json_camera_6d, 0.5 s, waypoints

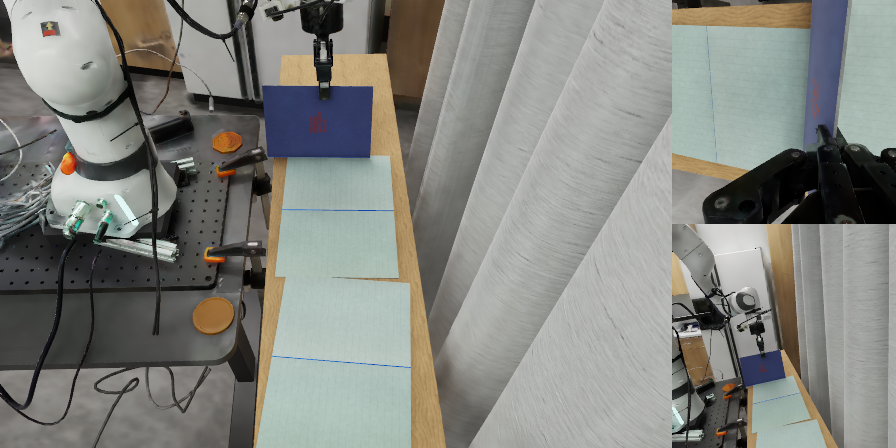R -21 -251 951, 1 83 56, -2 -56 83, 2. Camera 748, 0 -62 -79
{"arm": {"position": [-0.021, -0.251, 0.951], "rotation": [-1.000, 0.023, -0.009, -0.020, -0.560, 0.828], "gripper": 0.002}}

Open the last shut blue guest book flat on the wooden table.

{"arm": {"position": [-0.022, -0.256, 0.948], "rotation": [-1.000, 0.028, -0.011, -0.025, -0.582, 0.813], "gripper": 0.000}}
